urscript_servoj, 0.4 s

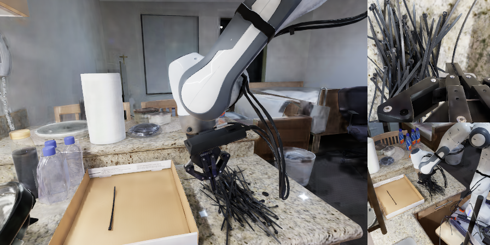R joints 7 0 16 -140 -11 130 42, 415 139 93, -9 -20 -98, 18 96 -21, 2. Camera 9 422 394, 87 -43 -24, -45 -90 -2
servoj([0.1144, -0.0069, 0.2752, -2.4384, -0.1897, 2.2729, 0.7279])
rq_move(248)

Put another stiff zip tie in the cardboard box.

servoj([0.1266, 0.0636, 0.2877, -2.3572, -0.1898, 2.2847, 0.7468])
rq_move(254)
